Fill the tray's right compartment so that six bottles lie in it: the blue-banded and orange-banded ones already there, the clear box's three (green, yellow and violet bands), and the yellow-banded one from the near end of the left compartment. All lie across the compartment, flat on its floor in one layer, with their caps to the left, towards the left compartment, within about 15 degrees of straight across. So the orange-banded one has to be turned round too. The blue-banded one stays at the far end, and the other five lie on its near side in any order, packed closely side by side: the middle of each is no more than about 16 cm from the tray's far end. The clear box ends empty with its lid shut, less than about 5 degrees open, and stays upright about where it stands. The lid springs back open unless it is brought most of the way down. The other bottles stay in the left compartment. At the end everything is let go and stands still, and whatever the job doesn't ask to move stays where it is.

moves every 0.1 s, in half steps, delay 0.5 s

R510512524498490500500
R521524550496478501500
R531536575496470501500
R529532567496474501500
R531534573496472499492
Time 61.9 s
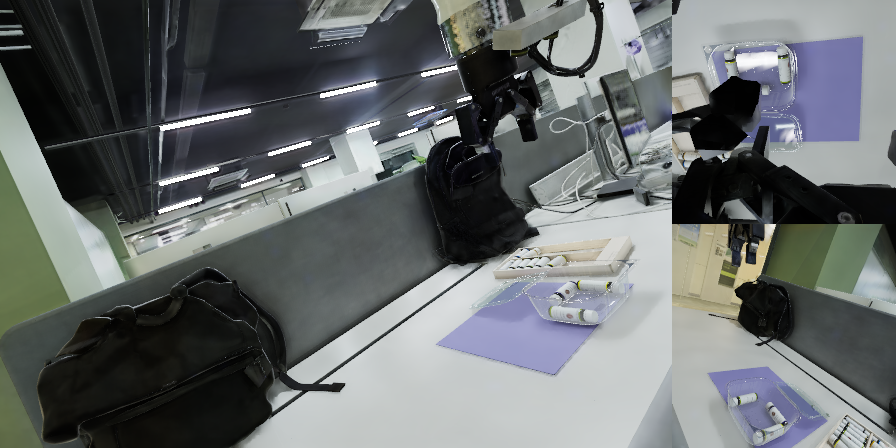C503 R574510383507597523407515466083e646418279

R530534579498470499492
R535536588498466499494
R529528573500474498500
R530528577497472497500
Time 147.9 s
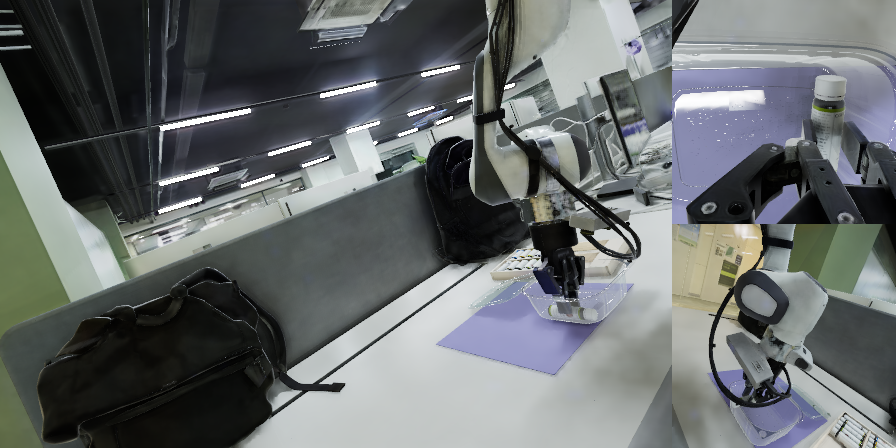C503 R588590408481598490415479452022e611427361

R500510502
R500510502
R502510501
R502510501
R502508501
R502508501
R502510501
R502508501
R502508501
R502508501
R502508501
R502510501
R502510501
R502510500
R502508500
R502508501
R504506501
R507506502500500498514
R507504502
R509502504500500498516
R509500504500498498510
R509498502
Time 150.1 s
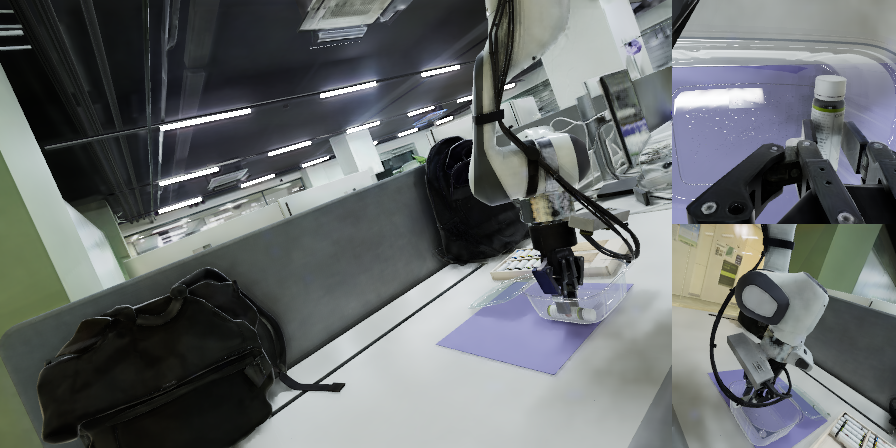C503 R587590409481598490415479453022e611428361

R507500502
R506498500
R506496500
R506494500
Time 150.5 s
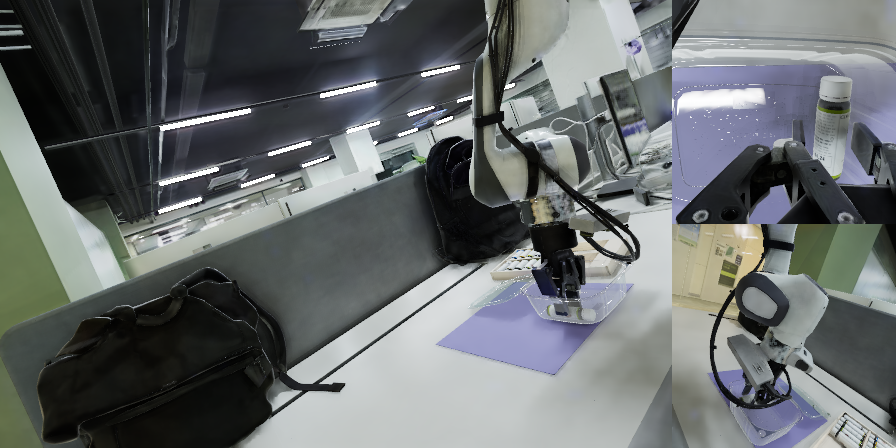C503 R588591409481598490414479453037e611428362

R506494499
R506494499500500500462
R506494499500500500462
R504494499500500500465
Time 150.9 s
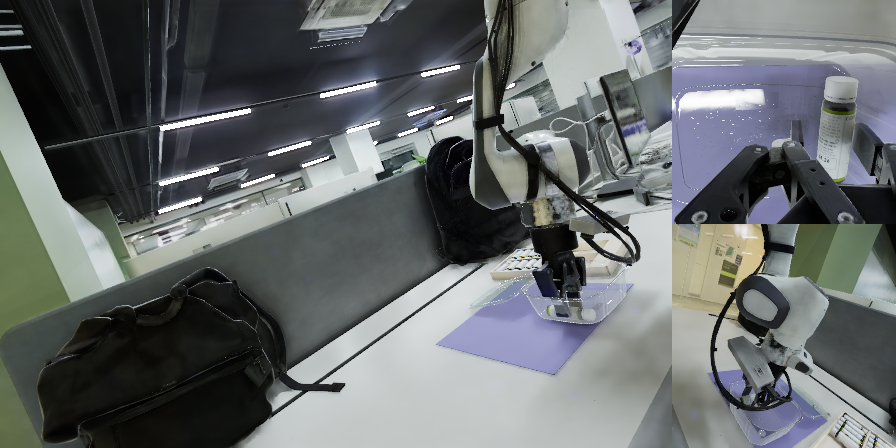C503 R588592409481598490415479452039e611429363

R503494497500500500474
R501494498500500500477
R501494496500498500477
R501494496500498500477
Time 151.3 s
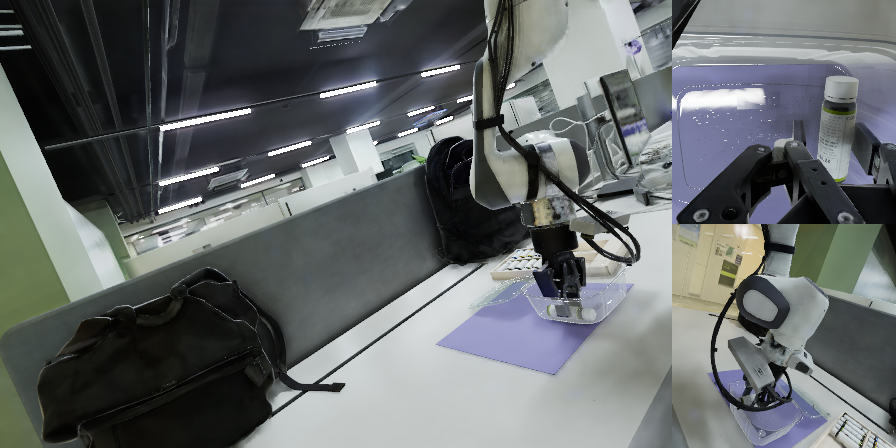C503 R588592410481598490415479452031e611429363

R501494496
R501494496
R501494496
R501494496
R501494496
R500496498
R500498498
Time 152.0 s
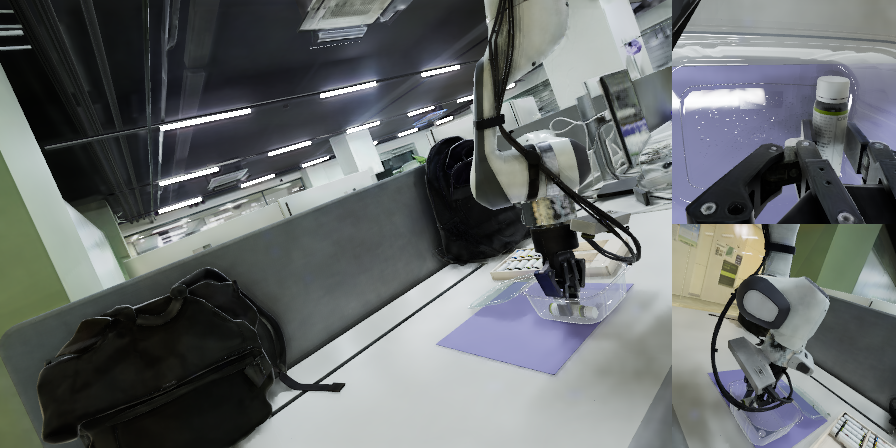C503 R589592410482598490415479452023e611429363

hold
hold
hold
R505476503
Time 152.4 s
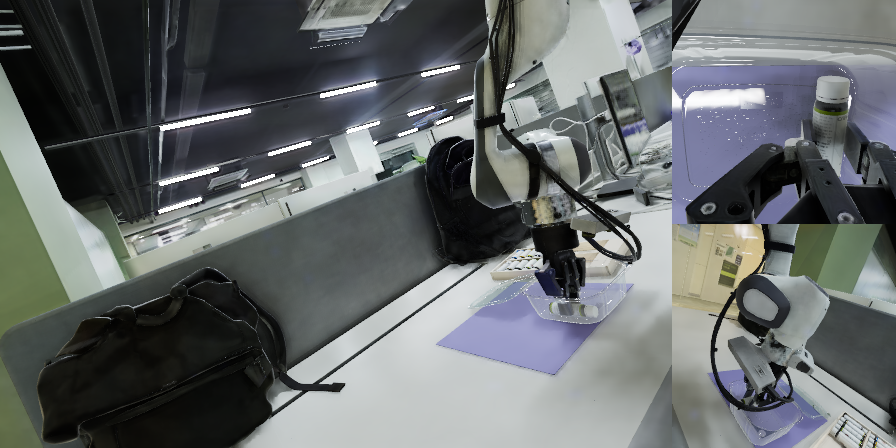C503 R589591410482598490415479452023e611429363

R512452507
R512410507
R507378504
R506356509500512498490
R509348512500518498490
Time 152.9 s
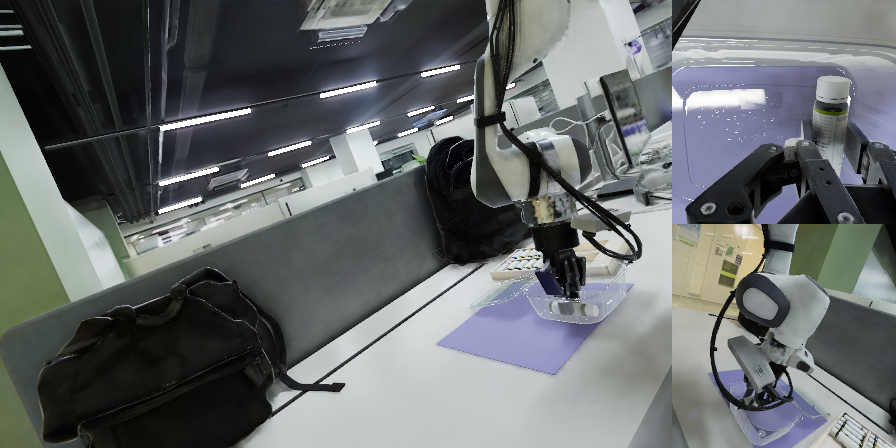C503 R589591409482598490415479451023e612427361

R522380530499530496490
R536416545499540494490
R531456540499536494490
R536488551496540493490
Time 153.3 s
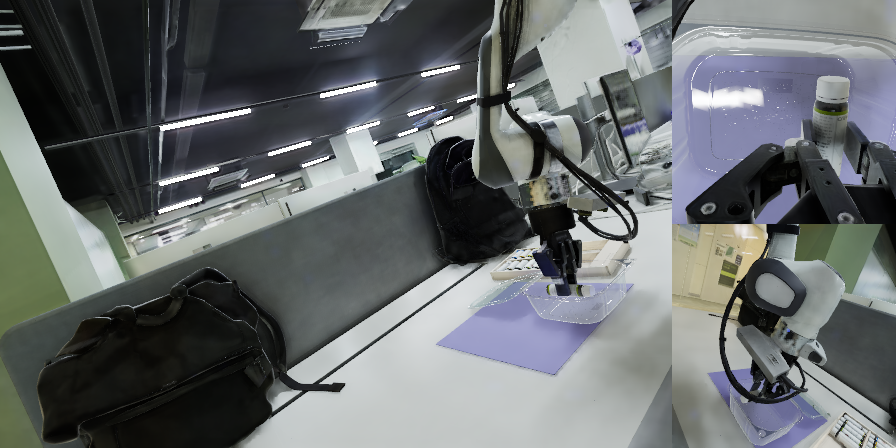C503 R592578412482598489416479451023e616421353

R537504565494544491490
R526510562494536493490
R531514575494538493490
R538518583494542491490
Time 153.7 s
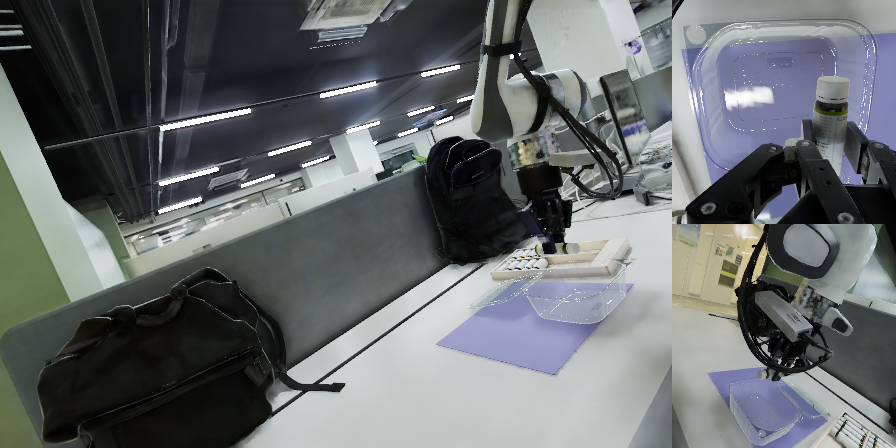C503 R596562417482598492410480461023e622415342

R529520573494534493490
R535520580494538491490
R541522587492542492490
R531520575494534493490
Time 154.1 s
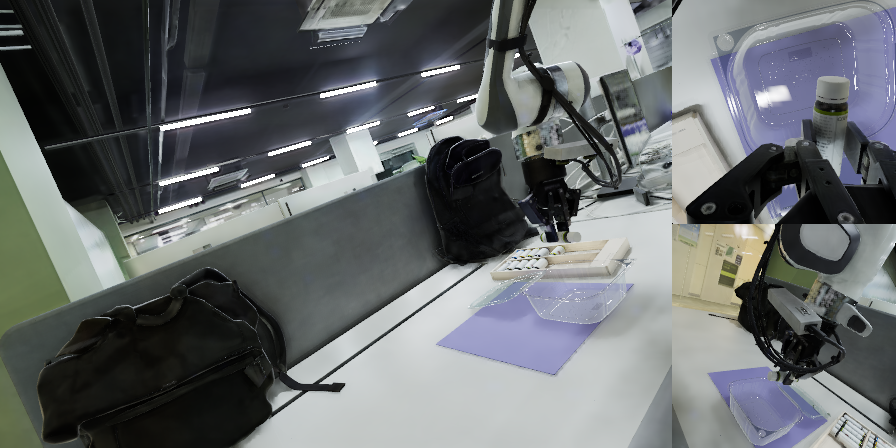C503 R603560423483598494403482481023e623415343

R535520582492536492490
R539522587492542492490
R529520573492534494490
R535522582492538494490
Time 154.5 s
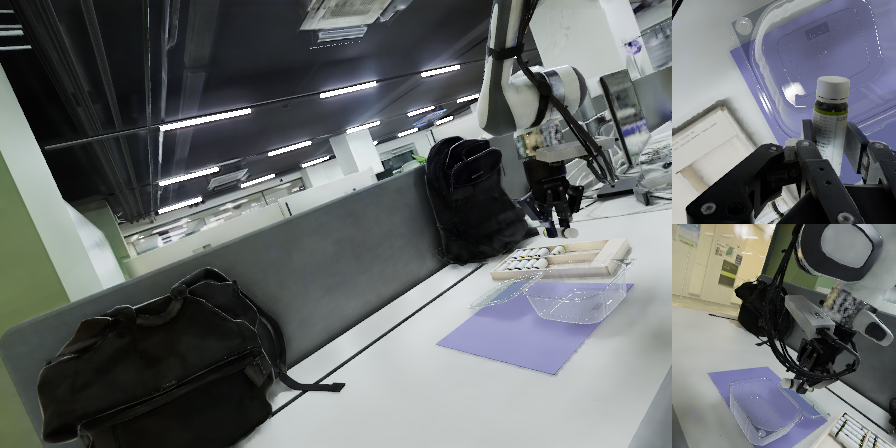C503 R609561431485599494401485499023e622417348

R539524587490542494490
R529522575492534494490
R533524582492538494490
R535524588490542494490
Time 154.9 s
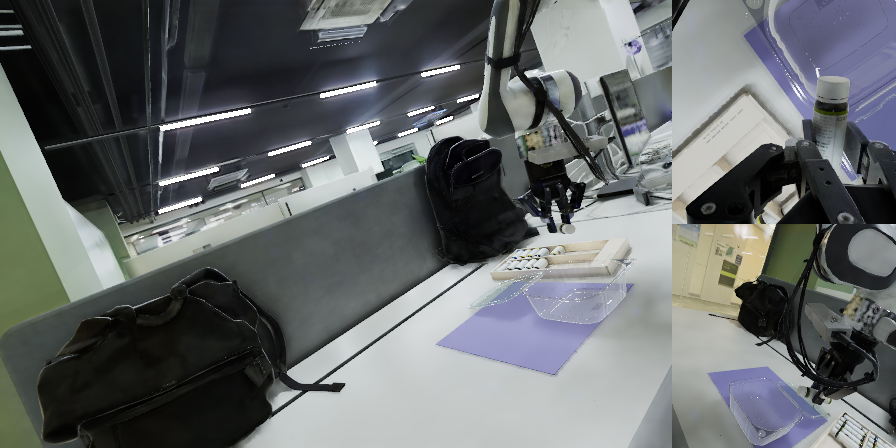C503 R615561439486599494402487515023e622420353

R525524574493534496490
R529524583493538498490
R533526589491544498490
R522524577494536500490
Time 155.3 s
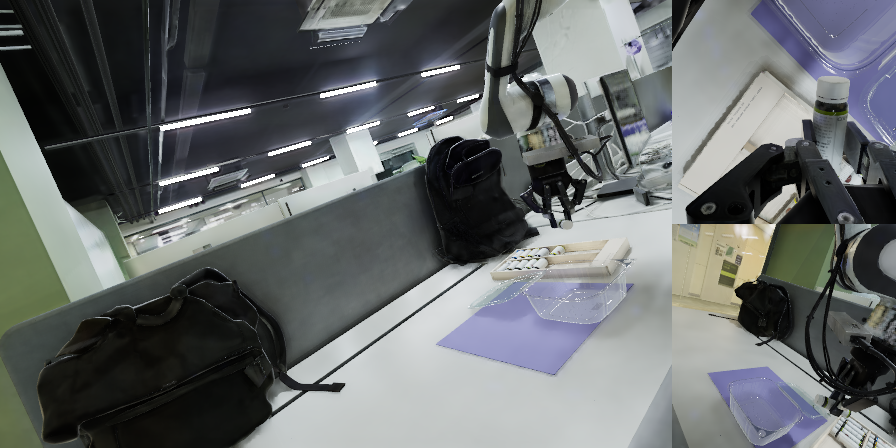C503 R621562447488599493406490532023e621423359

R525526584492538500490
R529528590492544500490
R518526578492536500490
R524536585492538500490e511574569
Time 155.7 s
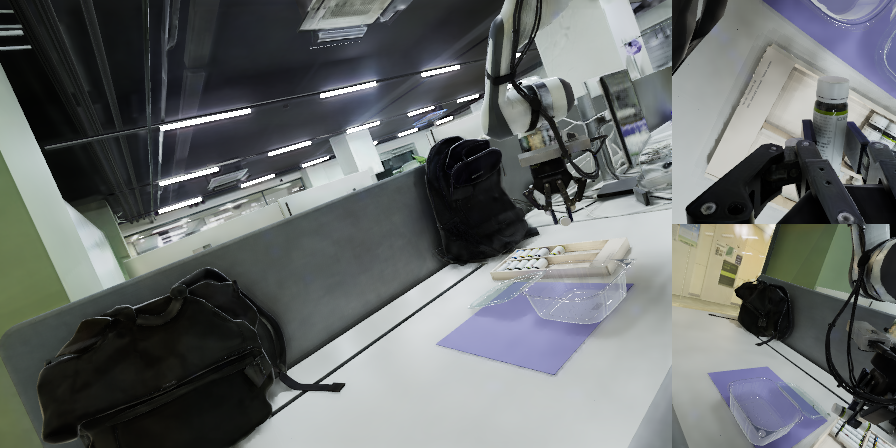C503 R629562456489599492414494551023e621428365

R524546587492540502490e517584574
R516546579492534502490
R506562564493526504490
R492572551493518506490
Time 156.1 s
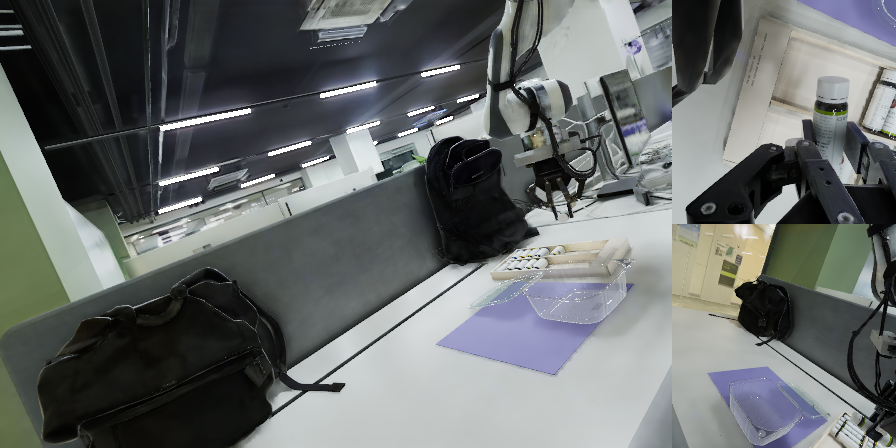C503 R634562463488599491423496564023e621433370

R482576544496512507490
R479574538496510507490
R478564535498508507490
R479554532498508507490
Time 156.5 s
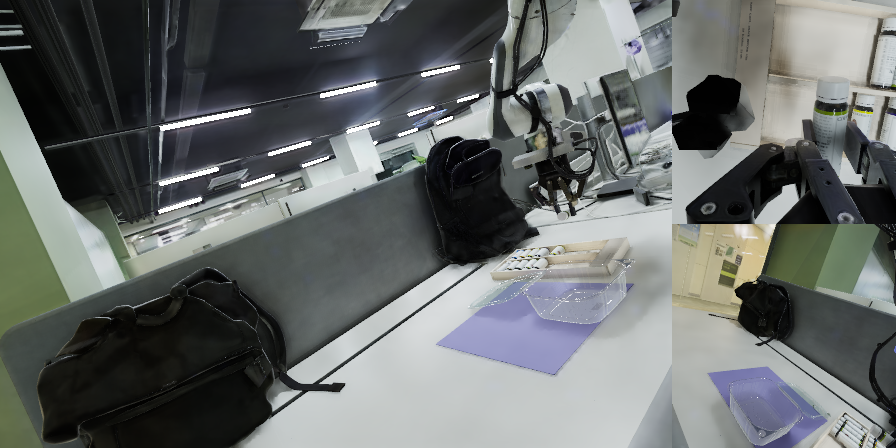C503 R641565471488599490434500576023e623439377

R479546530498508507490
R478540528500508506490
R478538526500506506490
R477540524499506504490
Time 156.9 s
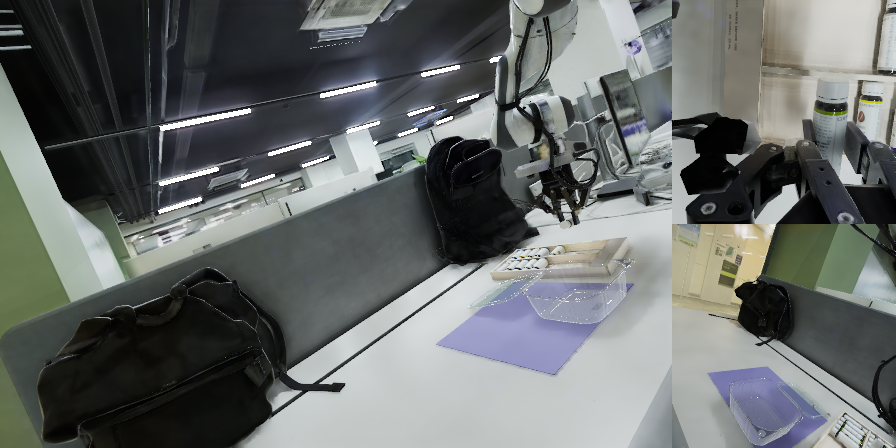C503 R642572474486598488438501578023e624446382

R477542524499506504490
R477538524501506504490
R477532524501504506490
R477528524501504506490
